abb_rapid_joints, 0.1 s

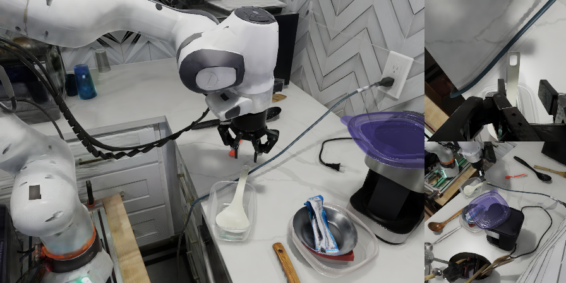R joints -4 -24 -11 -139 7 120 117, 435 -81 147, 11 15 -98, 72 -70 -3, 43. Camera 118 -554 592, 35 74 -58, 90 -44 -2
MoveAbsJ [-3.6,-24.0,-11.1,-138.9,6.8,120.2,116.8], vmax, fine, tool0;
g_MoveTo 42.7;

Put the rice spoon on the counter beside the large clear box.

MoveAbsJ [-3.6,-23.8,-11.0,-138.6,6.8,120.4,116.8], vmax, fine, tool0;
g_MoveTo 43.0;
